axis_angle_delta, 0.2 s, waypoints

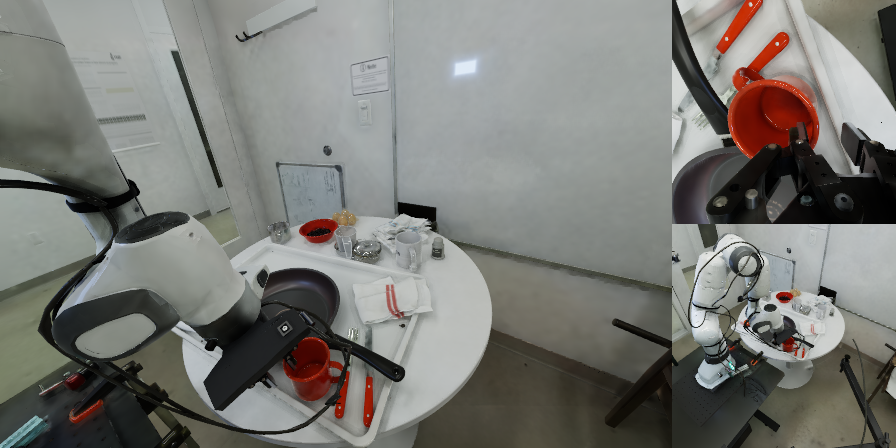R 357 -165 91, 21 -7 -98, -92 33 -22, 38. Camera 208 -462 517, 70 56 -44, 56 -81 -14

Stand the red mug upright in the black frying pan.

position: 0.8 -0.4 -1.4; rotation: -0.15 -0.82 0.55 0.5; gripper: 3.8
